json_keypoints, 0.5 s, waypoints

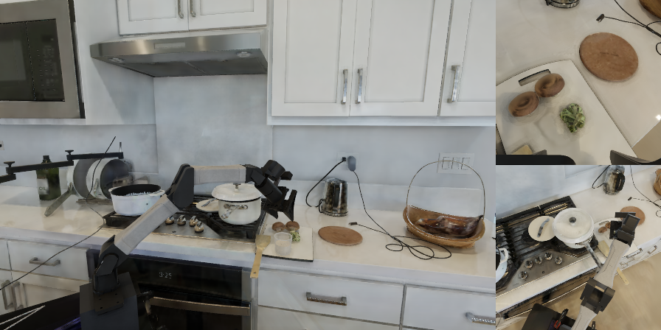R 622 -81 120, 74 5 -67, 20 -97 15, 74. Camera -25 -814 497, 54 83 -17, 84 -54 1
{"arm": {"points": [533.6, -87.3, 200.3, 613.0, -35.5, 113.0, 631.9, -126.5, 126.8]}}

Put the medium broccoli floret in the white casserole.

{"arm": {"points": [582.0, -78.0, 131.7, 668.8, -28.0, 50.7, 686.9, -118.5, 68.8]}}
